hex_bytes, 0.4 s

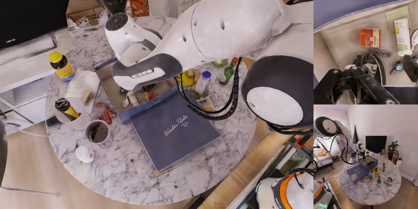R -71 729 467, 13 99 6, -97 14 -19, 63. Camera 884, -1 89 45, 100 1 0

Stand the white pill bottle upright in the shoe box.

95F9E57657DF7D6878490
